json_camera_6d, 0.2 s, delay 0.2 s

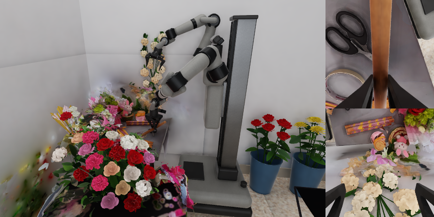R -67 -291 1389, -29 89 36, -95 -32 2, 89. L -57 126 1319, 0 93 36, 80 22 -56, 18. Camera 631, 0 -94 -34
{"right": {"position": [-0.067, -0.291, 1.389], "rotation": [-0.138, 0.337, -0.931, -0.947, -0.320, 0.025], "gripper": 0.089}, "left": {"position": [-0.057, 0.126, 1.319], "rotation": [0.604, -0.284, 0.745, 0.797, 0.215, -0.564], "gripper": 0.018}}

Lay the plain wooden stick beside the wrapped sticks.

{"right": {"position": [-0.067, -0.291, 1.389], "rotation": [-0.138, 0.337, -0.931, -0.947, -0.320, 0.025], "gripper": 0.089}, "left": {"position": [-0.077, 0.118, 1.335], "rotation": [0.741, -0.249, 0.624, 0.671, 0.299, -0.679], "gripper": 0.003}}
